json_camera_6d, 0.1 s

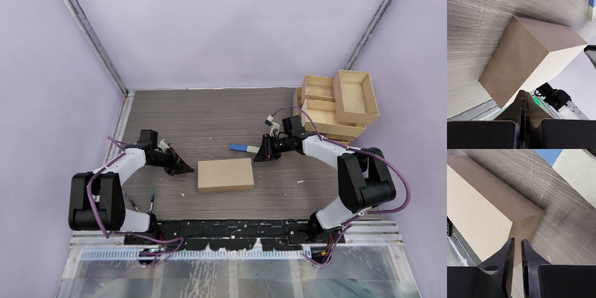R 138 39 874, -73 16 66, 67 6 74, 10. L -134 81 850, 69 18 70, 52 -80 -31, 0. Camera 856, -3 -49 -87
{"right": {"position": [0.138, 0.039, 0.874], "rotation": [-0.080, -0.985, 0.150, 0.674, 0.057, 0.737], "gripper": 0.010}, "left": {"position": [-0.134, 0.081, 0.850], "rotation": [-0.503, -0.574, 0.646, 0.519, -0.799, -0.306], "gripper": 0.000}}

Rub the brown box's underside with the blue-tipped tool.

{"right": {"position": [0.133, -0.008, 0.878], "rotation": [-0.292, -0.900, -0.323, 0.501, -0.432, 0.750], "gripper": 0.028}, "left": {"position": [-0.122, 0.057, 0.845], "rotation": [-0.413, -0.706, 0.575, 0.574, -0.692, -0.438], "gripper": 0.000}}
